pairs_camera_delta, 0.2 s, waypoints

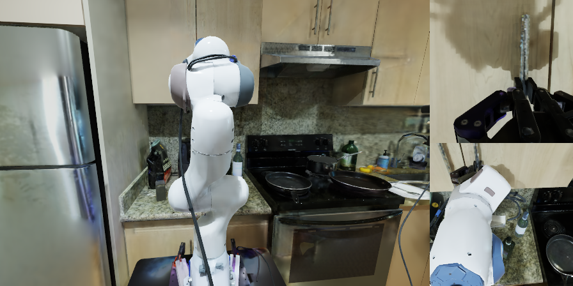R -66 -397 1066, -5 8 100, -100 1 -5, 13. Camera 540, 0 -98 -18

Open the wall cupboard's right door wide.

position x=+6 y=+3 z=-16 rotation rx=+0.0 ry=+0.7 rz=+0.0 grip=-12
